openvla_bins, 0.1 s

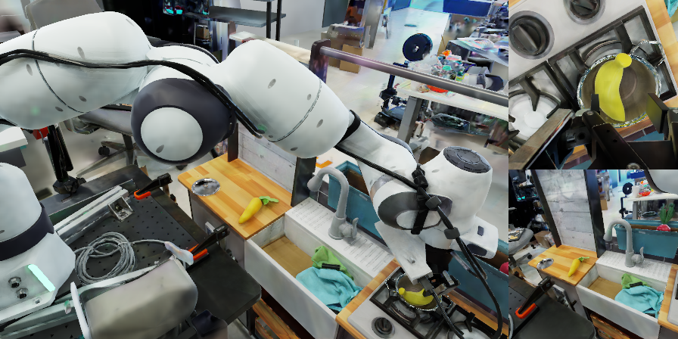R 364 246 740, 10 77 63, -22 -60 77, 46. Camera 743, 0 -81 -59

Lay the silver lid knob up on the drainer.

121 112 129 132 146 145 139
